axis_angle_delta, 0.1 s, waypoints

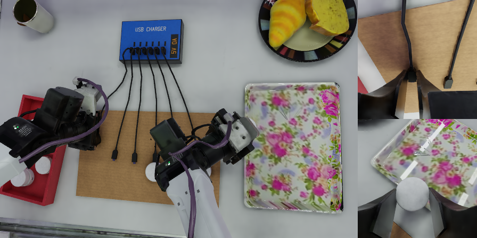R 349 -237 69, 54 -74 -40, -80 -60 5, 49. L 322 156 23, 19 -3 -98, -18 -98 -1, 12. Camera 300 -206 705, 11 19 -98, 2 -98 -19

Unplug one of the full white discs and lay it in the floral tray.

right position: 2.9 -7.7 -0.6; rotation: 0.05 -0.27 -0.96 13.9; gripper: 3.6
left position: 0.0 0.1 0.0; rotation: -0.87 0.47 0.15 0.4; gripper: 0.0
